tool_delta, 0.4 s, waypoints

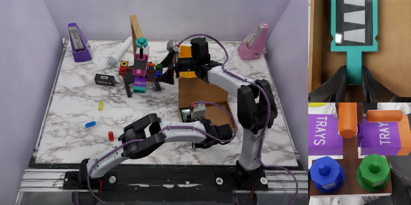R 33 766 594, -97 22 10, 11 4 99, 70. L 176 914 410, -15 60 79, 98 0 19, 14. Camera 936, 1 87 50, 100 -1 0

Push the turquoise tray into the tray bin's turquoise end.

R500501500499500499487 L512500490502498502487
